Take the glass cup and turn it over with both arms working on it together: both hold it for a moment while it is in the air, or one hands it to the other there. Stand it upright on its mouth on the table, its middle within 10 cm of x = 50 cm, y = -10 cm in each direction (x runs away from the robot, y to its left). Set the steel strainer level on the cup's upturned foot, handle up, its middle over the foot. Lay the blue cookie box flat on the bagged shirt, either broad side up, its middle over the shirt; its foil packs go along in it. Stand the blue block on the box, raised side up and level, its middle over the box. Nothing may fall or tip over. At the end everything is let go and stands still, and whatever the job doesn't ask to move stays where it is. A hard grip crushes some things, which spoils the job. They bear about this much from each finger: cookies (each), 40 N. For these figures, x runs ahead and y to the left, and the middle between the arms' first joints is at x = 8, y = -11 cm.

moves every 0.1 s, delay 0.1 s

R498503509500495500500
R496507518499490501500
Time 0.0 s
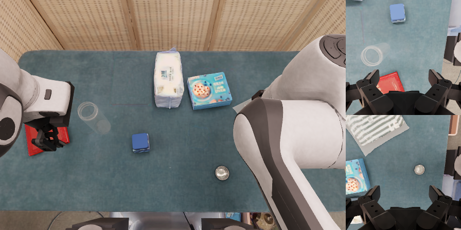C569 R557642292500600500500500400085e557558175 L431642294502600499502499400085e432558175

R494512531499483501500
R491518542497478501500
R492518538496481501500
R492520542495480501500
R492521546495478501500
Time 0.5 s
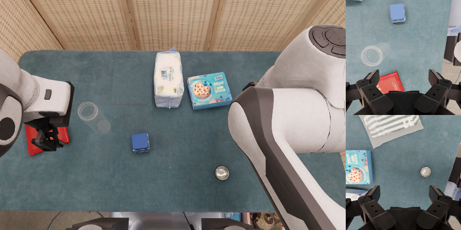C569 R555644301499600501519501402085e558555183 L431642294502600499502499400085e432558175

R494517539496482501500
R493518541496480501500
R493519544496478501500
R494516537497482500500
R493518541497481500500
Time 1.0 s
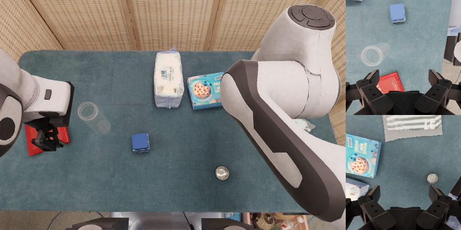C569 R552649313498600498542499409085e559550200 L431642294502600499502499400085e432558175

R492519544497478501500
R493517537497482501500
R493519541497480501500
R492521544497478501500
R492518537497482501500
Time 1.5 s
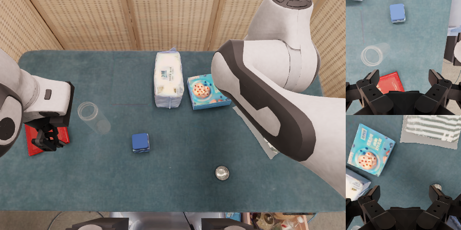C569 R550653325498600495562497422085e558550215 L431642294502600499502499400085e432558175

R491520541497481502500
R490522544497479502500
R491519536497483502500
R490521539497481502500
R489524542497479503500
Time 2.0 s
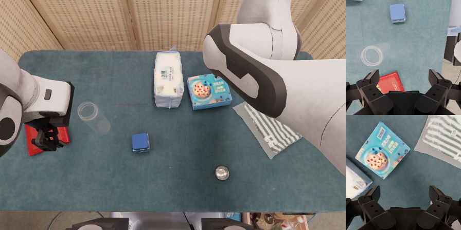C569 R548658338500600493579496439085e556552230 L431642294502600499502499400085e432558175

R490520535497483503500
R489523538497482503500
R488525540496479503500
R488521533497482503500
R486524535496482503500
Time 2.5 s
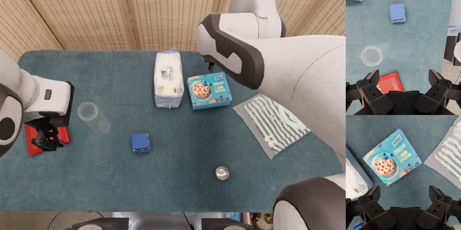C569 R547664350501600492592496460085e554557244 L431642294502600499502499400085e432558175

R485527538496482503500
R486527537496482503500
R486530540496482503500
R488533542496481503500
R489531539496482503500
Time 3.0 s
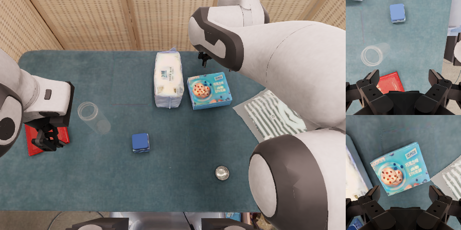C569 R543672362502600490598496482085e552565257 L431642294502600499502499400085e432558175

R491531539496482503500
R492530536496483503500
R494527533497485502500
R495524529497487502500
R497518522498490501500
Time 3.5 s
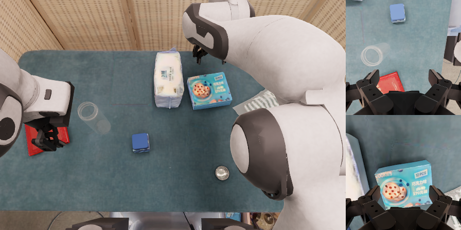C569 R540681373502599488600499502085e550575269 L431642294502600499502499400085e432558175

R498515518498491500500
R499513515498492500500
R500511513498492500500
R500511512498493500500
R500512511498493500500
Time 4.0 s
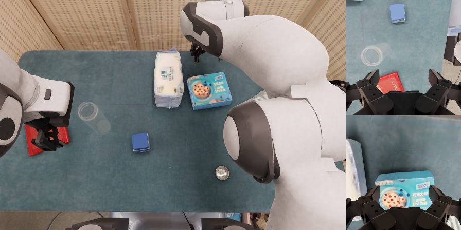C569 R539685379502599488599500511085e550581274 L431642294502600499502499400085e432558175

R501512511498494500500
R500513511498494500500
R501511509498495500500
R501509507499496500500
R502507505499497500500
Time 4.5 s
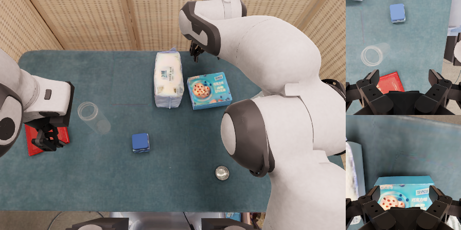C569 R538688381502599487599500516085e550585276 L431642294502600499502499400085e432558175

R502505504
R502505503
R501505503
R501505502
R501504502
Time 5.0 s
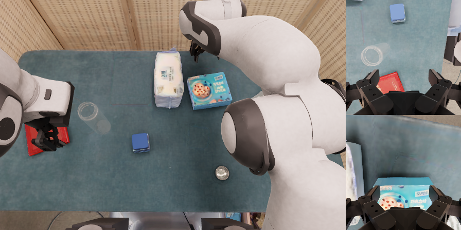C569 R539688382502599487599500517085e550586277 L431642294502600499502499400085e432558175

R500503502
hold
hold
hold
R500498499
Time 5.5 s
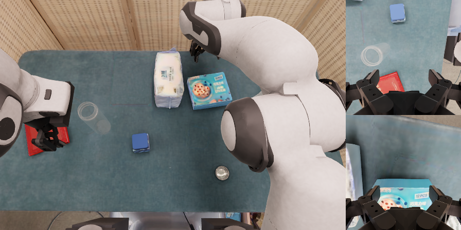C569 R539690383502599486598500518085e550587278 L431642294502600499502499400085e432558175

R500499498
R501499498
R501499498
R501499498
R500499498
R500499498
R500499498
R500499498
R500499498
R500499498
R500499498
R500499498
R500499498
R500512497 L504502501
R499525496 L508503502
R499539497 L512505504500499499493
R498549500 L517507505500499499493
R498554504 L520509506500498498494
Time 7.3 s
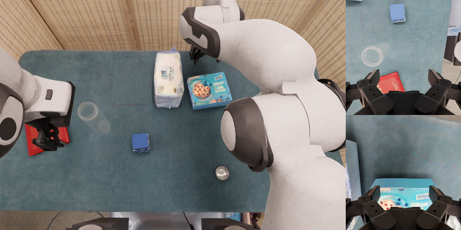C569 R539695380502599485598500518085e550588279 L432641294501600500501500400081e432558175

R498555504 L524512507500498498500
R499553503 L527515508499498498500
R500538498 L529517508499497497491
R501523493 L529519508499497497491
R502510486 L529519508499497497488
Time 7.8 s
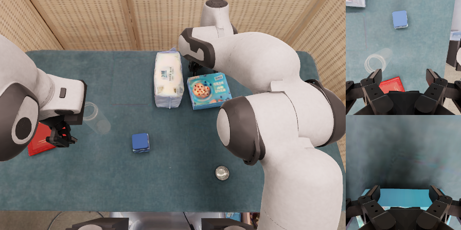C569 R539711378503599485598500519085e550593282 L438643296502600501502501400073e432557177

R503502481 L528519508499497497500
R505498474 L529518507499497497492
R506497468 L529518507499497497500
R508497465 L529518507499497498492
R508498464 L529518507499497498500
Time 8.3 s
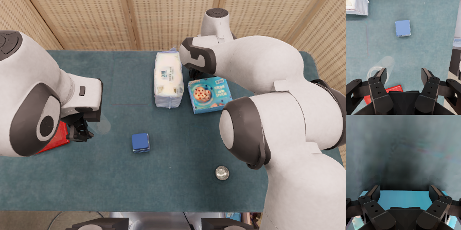C569 R540713370503599486598500519085e550588279 L447647299504600501503501400060e432555182

R508498464 L529518507499497497492
R508499465 L529517507499497497500
R508498466 L528517507499497497492
R508498466 L528516507498497497495
R508498467 L529516508498497497492
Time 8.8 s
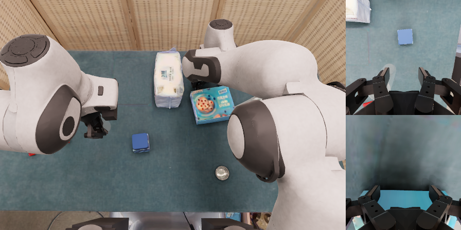C569 R542713358503599485598500519085e551580273 L456651301506600502505501400047e432553186

R508498467 L529516508498497497495
R508498467 L530515510499497497491
R507499468 L530514510499497497495
R506498472 L531514510499497497491
R506498475 L530514510498496498500
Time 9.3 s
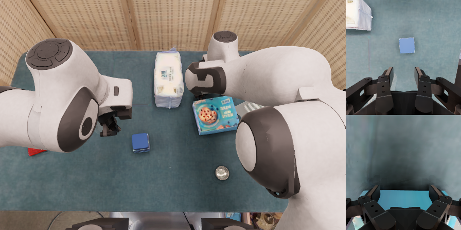C569 R544713348503599485598500519085e552574268 L463655303508600502506502400038e433552191

R504498484 L530514510498496498492
R503498491 L531515510498497497500
R501498502 L531515510498497497492
R500497510 L531515510498497497495
R499490517 L530516510498497497492
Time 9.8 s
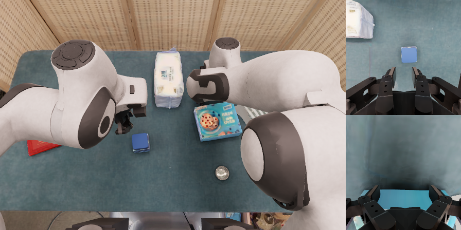C569 R545713342503599485598500519085e553571265 L471658305509600502507502400027e434551197

R498483522 L530516510499497497500
R499469521 L529516509499497497492
R500457517 L529516508498497497495
R501461512 L524513506498497497500
R504457506500503500500 L524513507498497497500
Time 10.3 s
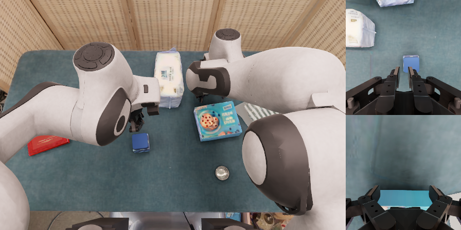C569 R544706347503599486598500519085e553570263 L478662308510599503508502400016e436550204

R507456502500504501500 L525514508498497497500
R506468501500504501500 L521512506499497497500
R508478500499512502500 L524513506499497497491
R508488498498519503500 L525514506498497497491
R509496495496525504500 L528516507498496497488
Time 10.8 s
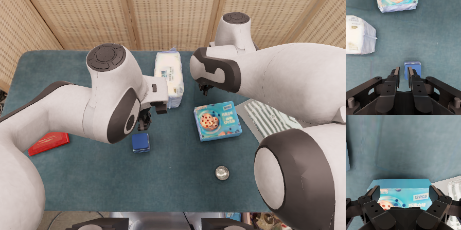C569 R547693347503599485599499515085e554565257 L484665309512599503509502400011e437550209

R510500494496528505500 L529517508498496497500
R511501493496529505500 L530519509498497497494
R513501493497529505500 L530519508498497497500
R513501492497530505500 L530519508498497497500
R513500492496530505500 L530519508498497497500
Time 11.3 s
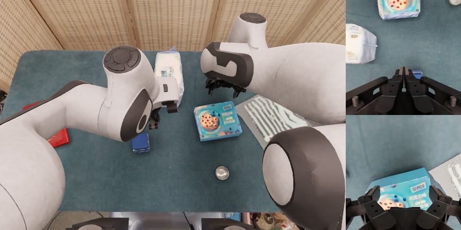C569 R552693343495598480599502485085e557564257 L491669312513599503511502401002e439550215

R513499492496530505500 L529519508499497497500
R513497492496530505500 L528520508499497497500
R513497492497530505500 L528520508499497497499
R513497492497530505500 L527520507498497498499
R513497492497530505500 L527520508498497498499
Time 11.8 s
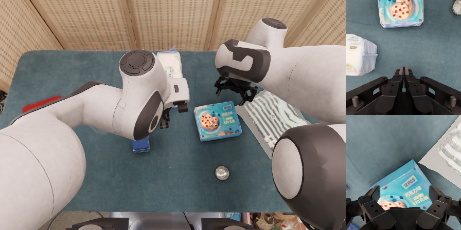C569 R558695339485596478589504454085e560564256 L499674314516599503512502401002e442551223

R513497492497530504500 L527520508498497498499
R513497492497530504500 L527521509499497498499
R513497493497530504500 L526522509
R513498493497530505500 L526522508
R514498494497530505500 L525522508
